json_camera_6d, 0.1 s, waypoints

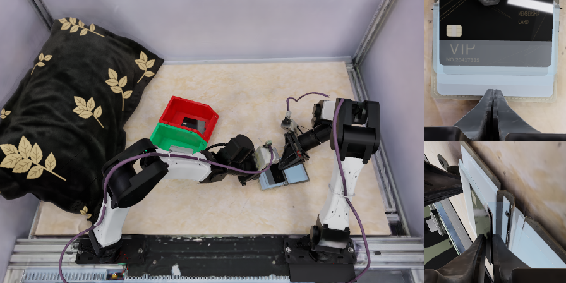R 230 80 1013, -81 47 36, 53 32 78, 7. L 151 108 1003, 78 13 62, 24 84 -48, 0. Camera 953, -4 -49 -87
{"right": {"position": [0.230, 0.080, 1.013], "rotation": [-0.255, -0.823, 0.507, 0.532, 0.318, 0.785], "gripper": 0.007}, "left": {"position": [0.151, 0.108, 1.003], "rotation": [0.583, -0.523, -0.622, 0.239, 0.842, -0.484], "gripper": 0.000}}

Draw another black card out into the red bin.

{"right": {"position": [0.230, 0.080, 1.013], "rotation": [-0.257, -0.821, 0.511, 0.539, 0.317, 0.780], "gripper": 0.002}, "left": {"position": [0.150, 0.112, 1.006], "rotation": [0.595, -0.524, -0.609, 0.239, 0.839, -0.488], "gripper": 0.000}}
